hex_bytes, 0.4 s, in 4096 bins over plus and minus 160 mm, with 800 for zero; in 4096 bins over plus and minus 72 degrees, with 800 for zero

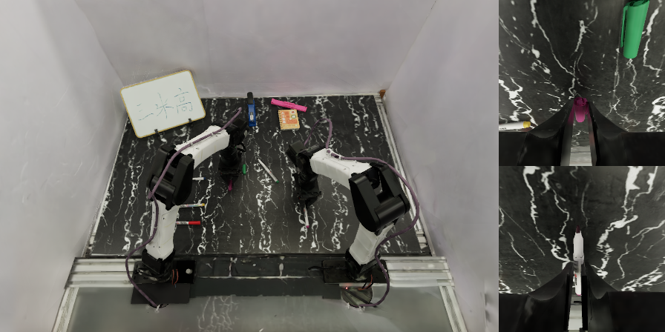R 165 928 393, 2 100 -2, 100 -2 3, 9. L -96 924 486, 1 100 -2, 99 -1 -12, 13. Camera 954, -3 86 51, 100 3 0

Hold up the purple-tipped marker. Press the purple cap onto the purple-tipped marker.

71C2F674A99E94294AFFF83DABD69E5CC7F09A4FFF
